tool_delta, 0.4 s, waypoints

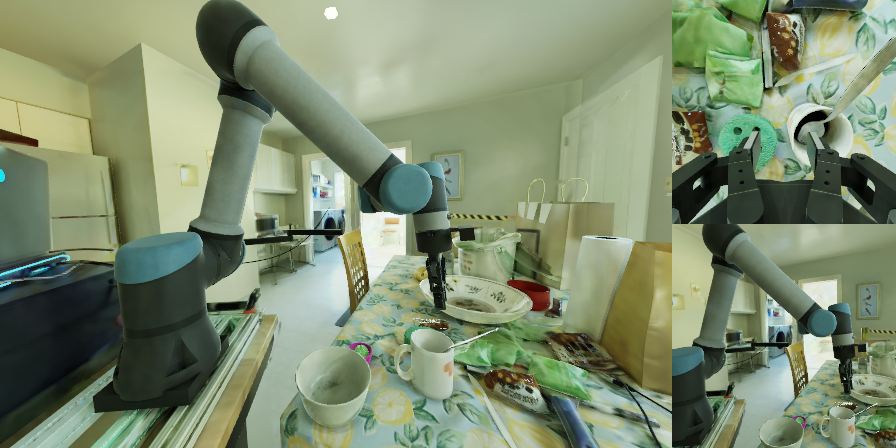R 231 216 464, 9 99 -10, -49 -4 -87, 42. Camera 388, 0 9 100, 100 3 0

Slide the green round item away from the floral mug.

R451445554507486465499
